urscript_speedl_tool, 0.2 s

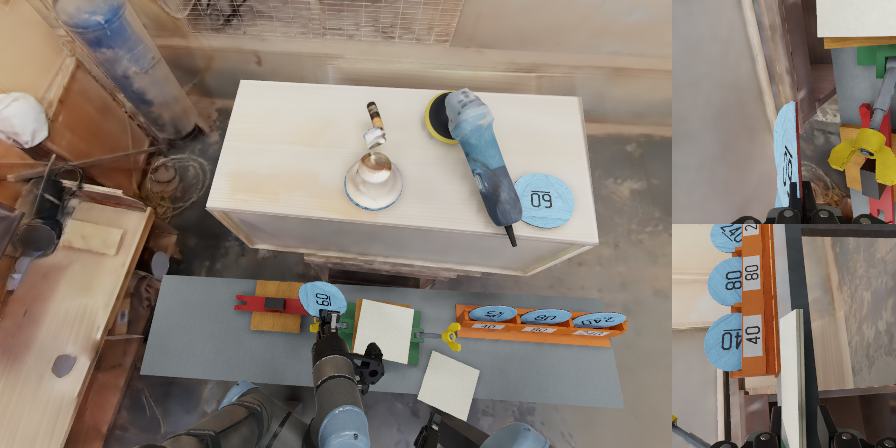R 236 1101 -160, 49 11 87, -6 99 -9, 28. L -56 822 89, -16 72 67, -25 63 -74, 5. Camera 1770, -3 94 35, 100 3 0

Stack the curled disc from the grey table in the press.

speedl(in_tool([0.000, 0.000, 0.000, 0.00, 0.00, 0.00]), a=5) # right
rq_move(173) # right
speedl(in_tool([0.245, 0.109, 0.002, 0.37, 0.36, -0.41]), a=5) # left
rq_move(255) # left
